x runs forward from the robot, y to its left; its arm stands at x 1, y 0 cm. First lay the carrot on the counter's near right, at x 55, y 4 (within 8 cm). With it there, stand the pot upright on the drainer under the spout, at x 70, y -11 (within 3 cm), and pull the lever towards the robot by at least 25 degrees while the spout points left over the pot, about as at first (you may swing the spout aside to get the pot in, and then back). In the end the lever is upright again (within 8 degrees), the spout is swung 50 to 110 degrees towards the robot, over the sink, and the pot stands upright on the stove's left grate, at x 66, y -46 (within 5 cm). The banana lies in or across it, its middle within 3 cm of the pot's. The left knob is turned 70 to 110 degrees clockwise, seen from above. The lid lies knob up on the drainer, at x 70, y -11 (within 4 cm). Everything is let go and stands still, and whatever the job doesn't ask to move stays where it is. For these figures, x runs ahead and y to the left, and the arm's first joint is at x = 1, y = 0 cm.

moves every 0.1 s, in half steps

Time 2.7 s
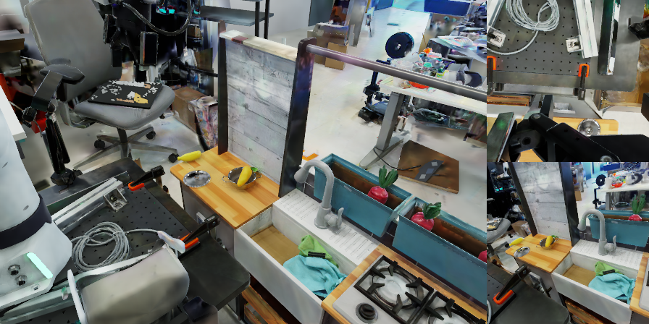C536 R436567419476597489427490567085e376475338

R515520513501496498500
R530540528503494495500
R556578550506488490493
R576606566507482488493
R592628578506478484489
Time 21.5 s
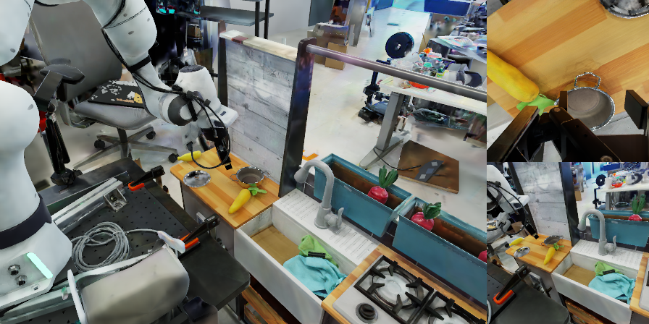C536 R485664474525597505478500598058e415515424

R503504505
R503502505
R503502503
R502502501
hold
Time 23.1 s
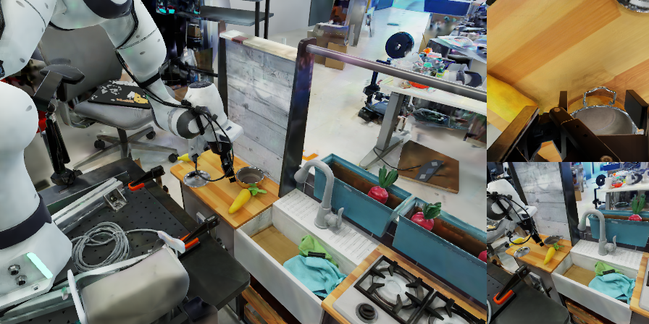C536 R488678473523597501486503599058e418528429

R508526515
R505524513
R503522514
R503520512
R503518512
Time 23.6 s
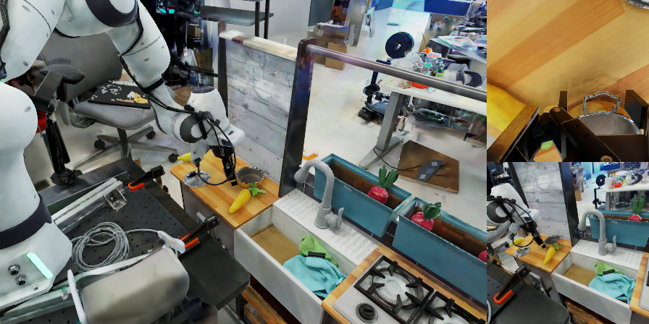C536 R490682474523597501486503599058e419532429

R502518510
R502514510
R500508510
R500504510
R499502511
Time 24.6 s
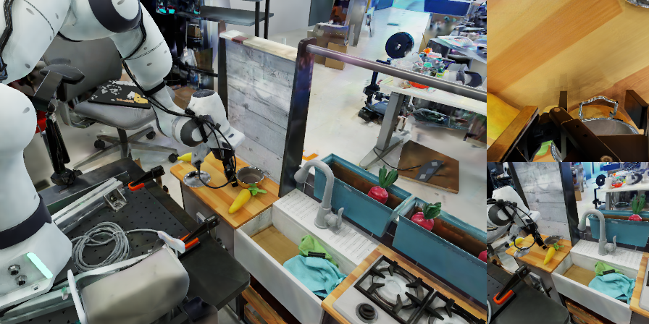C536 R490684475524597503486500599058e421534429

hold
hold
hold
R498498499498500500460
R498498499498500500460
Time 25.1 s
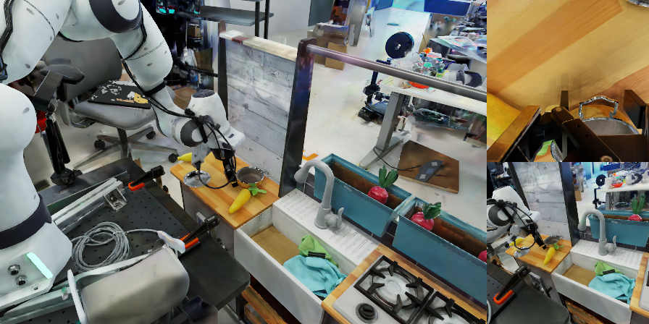C536 R490684475524597503487500599055e421534429

R498498499498500500460
R498498499498500500460
R498498499498500500463
R498498499498500500463
R498498499498500500463
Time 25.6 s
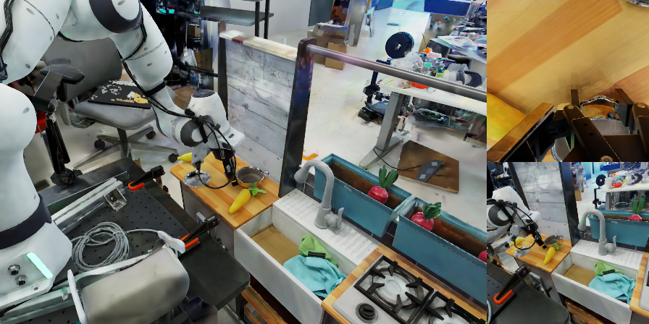C536 R490684475524597503486500599037e421534429

hold
hold
hold
hold
hold
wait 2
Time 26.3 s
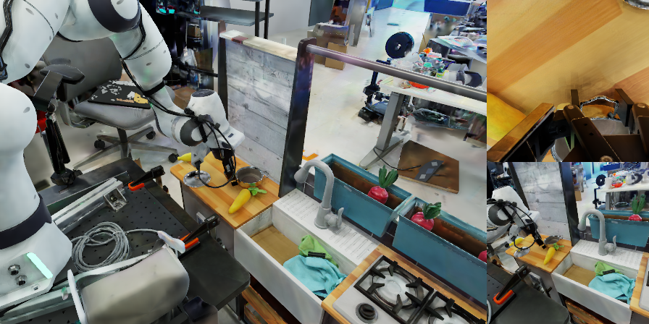C536 R490684475524597502486501599037e420533429

hold
R495476495
R490454492
R479424472
R470400452
R468408411500498500490
R472422379
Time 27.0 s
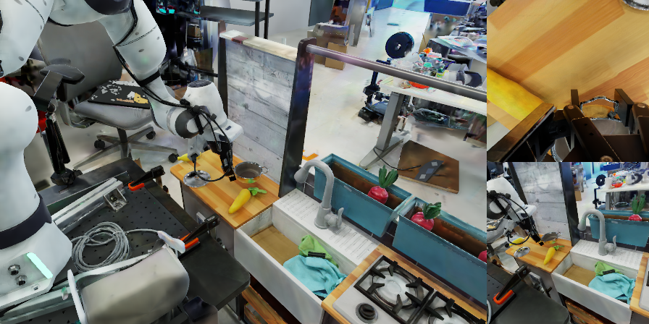C536 R488674469524597501488502599037e419524427

R495448357500492500490
R516468348502490500490
R543484357504490501490
R565490371504490501490
R581494387506488500490
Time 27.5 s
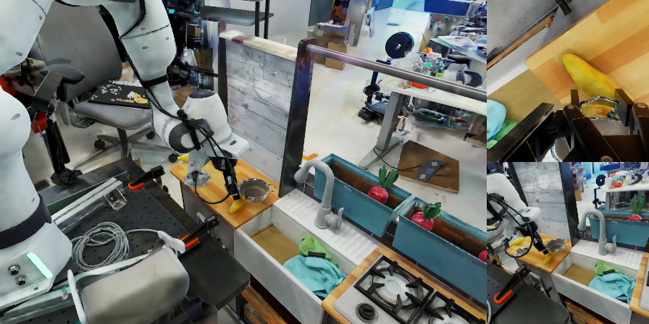C536 R494672442523597499488504599037e430516417

R588496400506488499490
R593506427508488498490
R597516449507488496490
R594530497507490496490
R593546535507490496490
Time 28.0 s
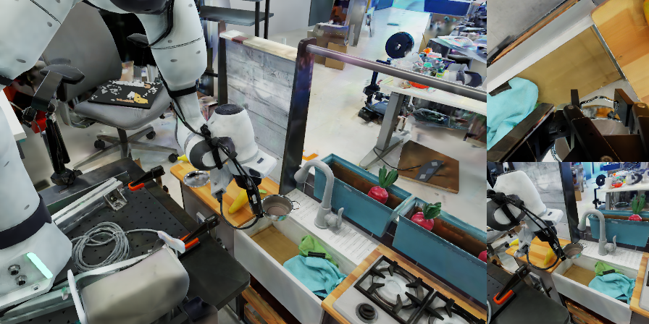C536 R510673426522598500486503599037e446517406

R583550562505490497490
R576548572503490497490
R569540569503490497490
R567534562501492498490
R554532544501492498490
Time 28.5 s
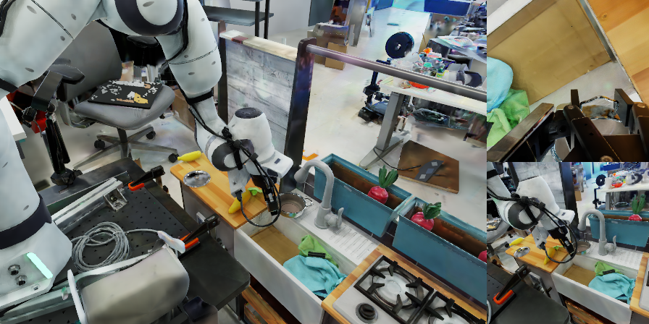C536 R522680436522598502485501599037e450527408

R543532531501494496490
R529526518501494496490
R519520510499496496490
R516512506
R516506506
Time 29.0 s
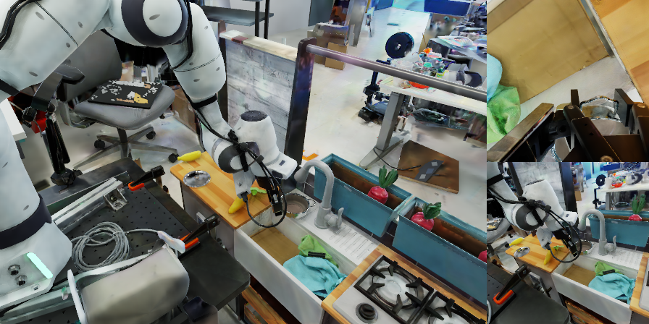C536 R525683438522597502484502599037e451531409

R514504507
R512504507
R510504506
R505504503
R502504501
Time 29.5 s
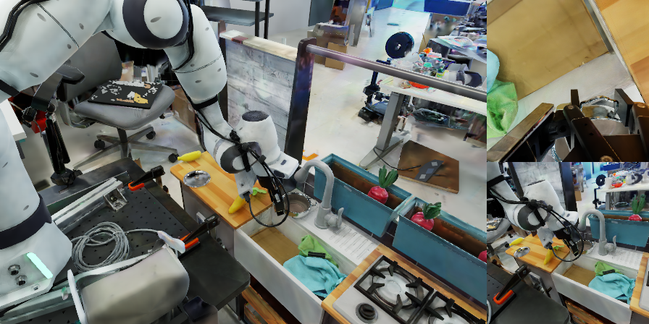C536 R526683439523597502482502598037e451532409

hold
hold
hold
hold
R502498500502500500519
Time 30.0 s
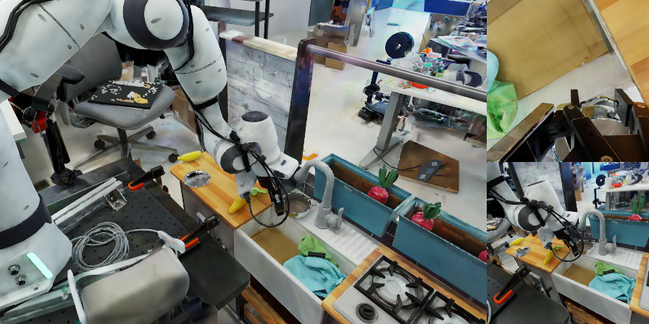C536 R526684439523597502482502598037e451533409

R502498500502500500519
R502498500502500500519
R500498498502500500513
R493472498500498500505
R486446495
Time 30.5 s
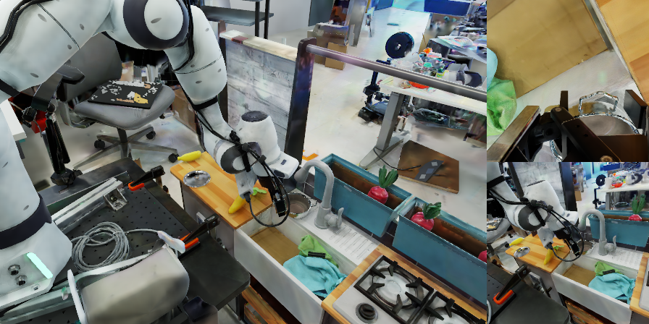C536 R527683439524597503482502598056e451532409

R492416475495474497500
R497390453492450494500
R511392429485422491493
R521402408484404492493
R527416403482392492490
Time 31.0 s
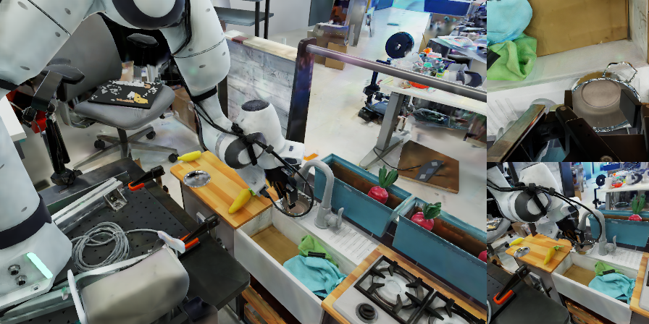C536 R532669431529595505448511585049e453521400

R532424404483386490495
R536426411483384488492
R538428421482384484500
R546428437480386478495
R556428451479388472500
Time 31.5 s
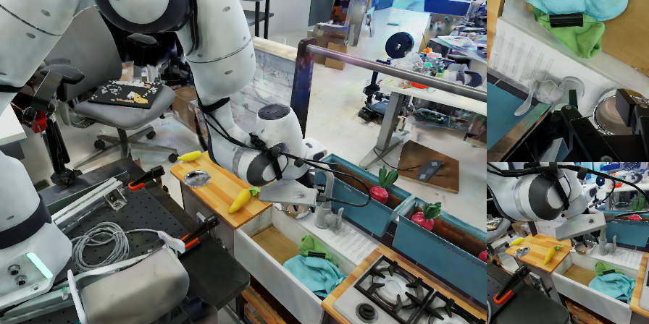C536 R543659414532594515408527530040e462514376

R569432472476392463500
R584438489476396454500
R588462507479412456500
R589486519482426461500
R571510520489450474500
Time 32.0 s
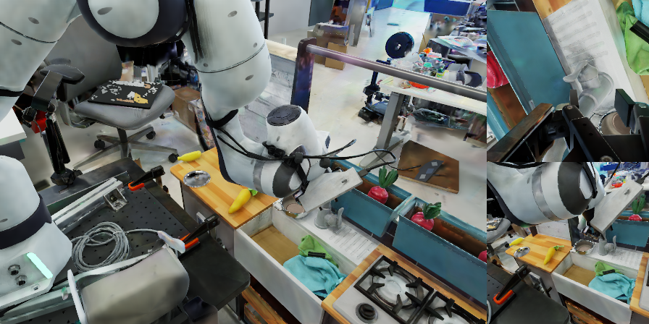C536 R556650411543587523416548474039e465515366

R552524520494470483500
R534522514498484490500
R522512515500490494500
R517502512500492494500
R515496511501492496500
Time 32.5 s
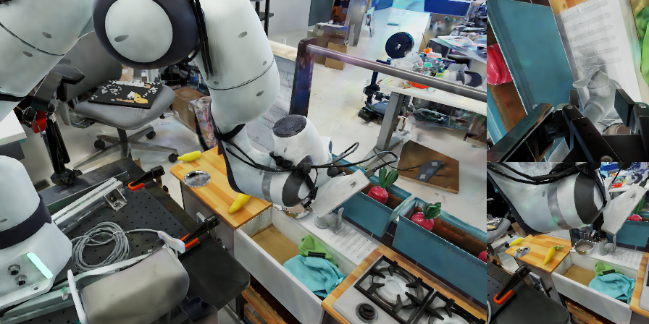C536 R560654412544586526420551467039e468521366

R513494509499494496500
R510494508499494496500
R507496504
R505498503
hold
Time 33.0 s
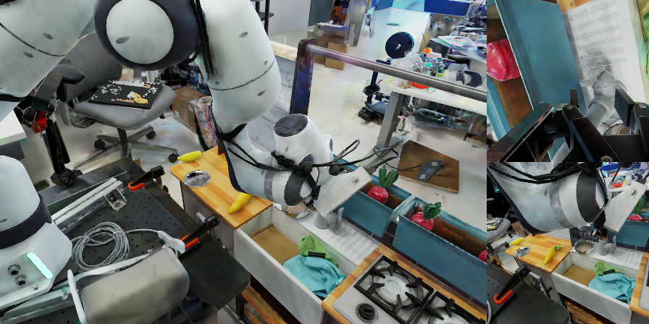C536 R561653413545585526422552465039e468521366

hold
hold
hold
hold
R510516506
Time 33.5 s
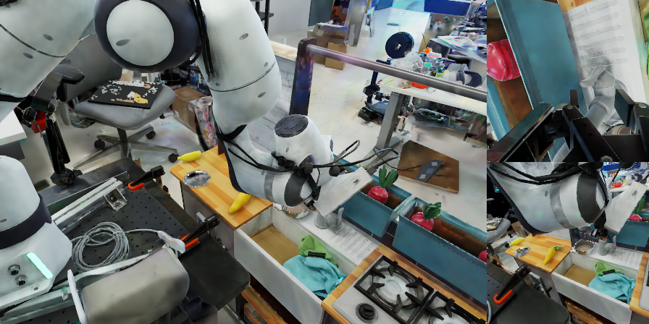C536 R562653413545585526422552465039e468522365

R517532510
R527548516
R531558519
R531554515
R526544512
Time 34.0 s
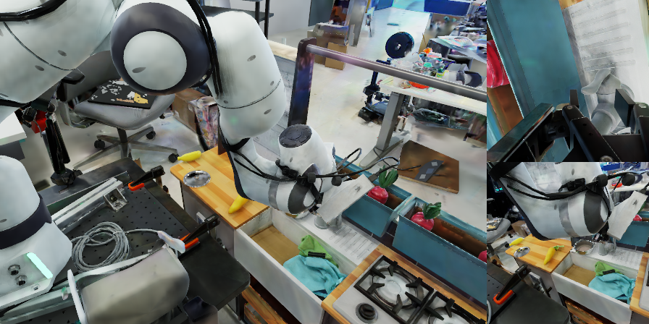C536 R565660416545585528423553465039e471529366

R520528507
R515516502
R500512494
R486512487
R476514479
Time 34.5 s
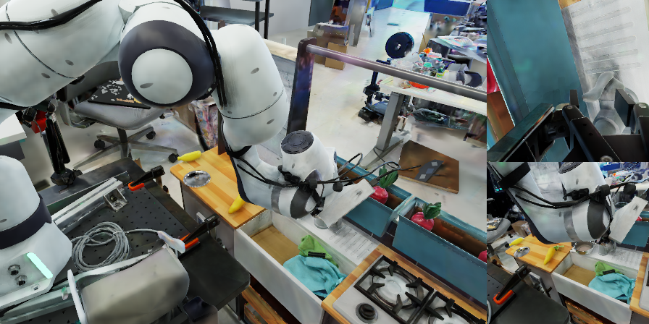C536 R566664416546584528423553465039e472533366

R469514475
R467512475
R468512477
R469510481
R469506485
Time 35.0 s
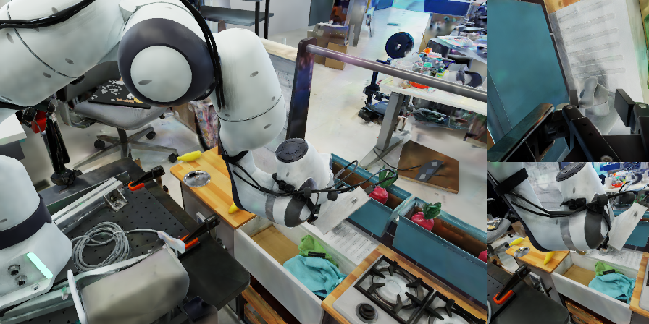C536 R563666413546584528423553466039e472533366

R474504486
R474502486
R474502486
R479500489
R481498490
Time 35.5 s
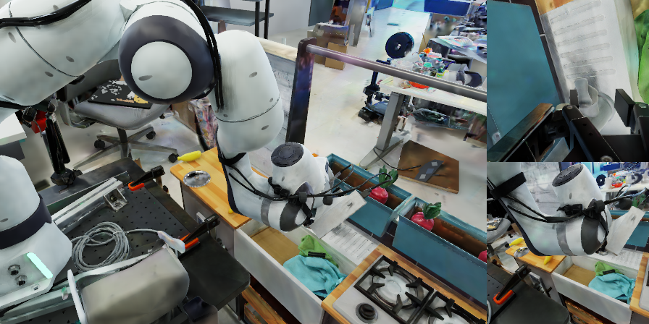C536 R561667412546584528423553465039e472533367

R486494493
R486494495
R488494495
R488494495
R488492495
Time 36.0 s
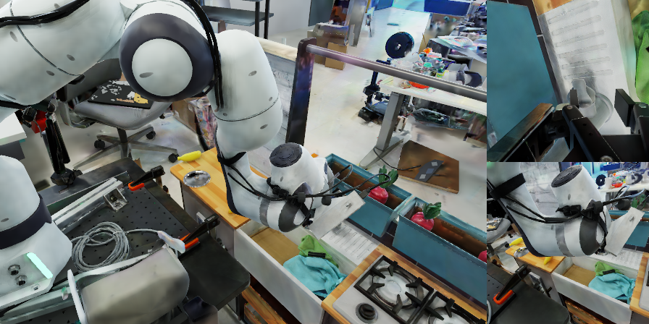C536 R560668411546585528423553465039e472533368

R491490496
R493490498
R495492497
R499496496
hold
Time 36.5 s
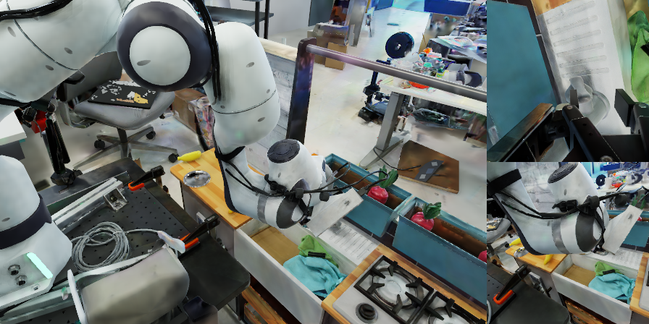C536 R559666411545585526422552465039e471531370

hold
hold
hold
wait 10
R512494507500500500491
R520486514500500500491
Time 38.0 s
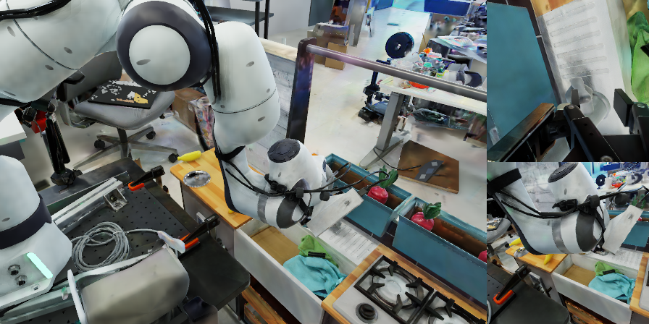C536 R559666411545585526422552465033e471531370

R530482519500500500489
R530480519
R529480518
R519486510
R516490508
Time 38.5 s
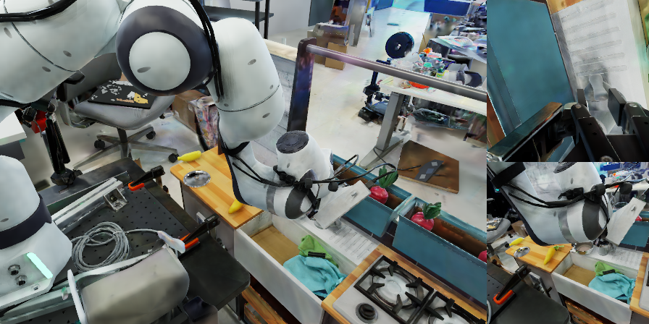C536 R564663414545585526422552465025e471531368

R515492509
R517494510
R519494512
R519496512
R517498512
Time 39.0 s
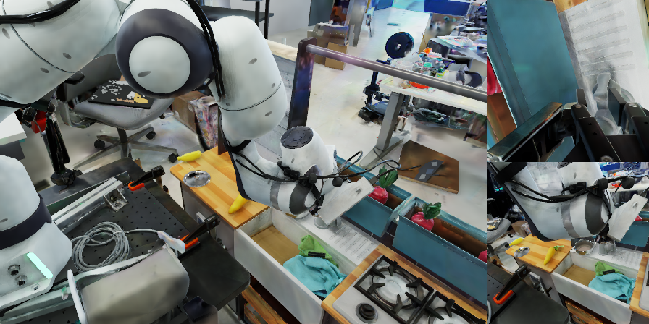C536 R566662416545585525422552466025e471531367

R515500509
R510502506
R507504504
R505504503
R505504503
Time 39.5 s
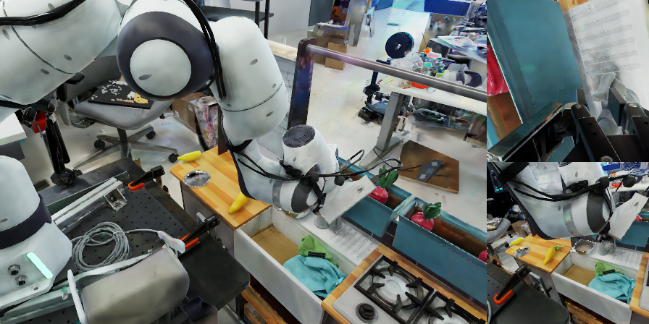C536 R567662416545585526422552466025e471531367

R505504503
R502504501
R502502501
hold
hold
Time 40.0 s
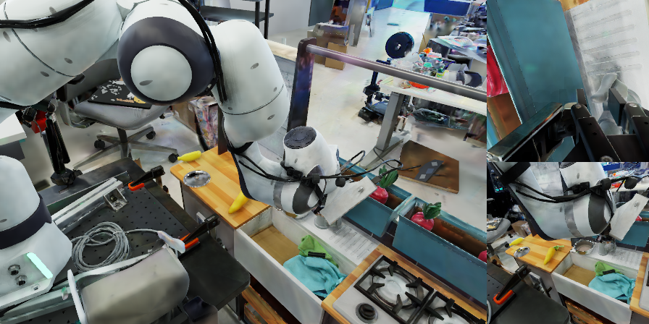C536 R567662416545585526422552466025e472532366

hold
hold
R485486491
R473472482
R449452469
R425434457
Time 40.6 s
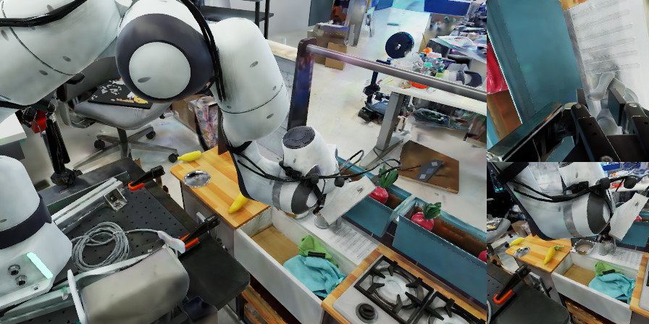C536 R566661416545585527422552465025e471530366

R399434457505522513509
R378440464511544526509
R375458488518570539517
R379472503520588549510
R385486520522598548515
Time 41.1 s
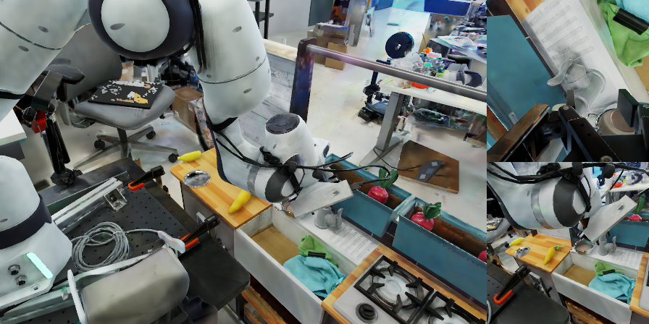C536 R550656413537590523408539495045e466517368

R393490533524604546507
R399494542522610538509
R405496548520612532500
R413492548515610525500
R423490548513608519500
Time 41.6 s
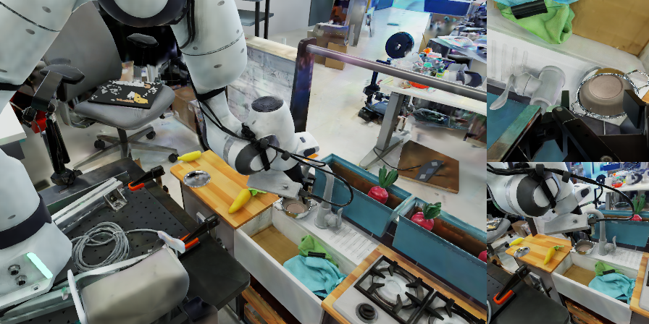C536 R535659426528595516419515556054e459513382

R431486544511606518500
R436484543510606516500
R444492539512604516500
R449498537512602514500
R470504522508578508500
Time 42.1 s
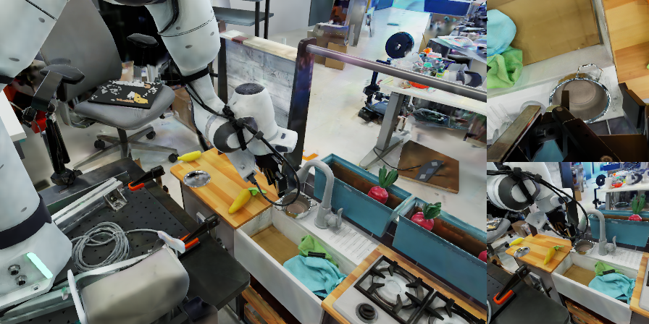C536 R522661438523597508463501593054e448512400

R492512508503554503500
R508510492500532500500
R516506482500522498500
R518500479500516498500
R516494482500514498500
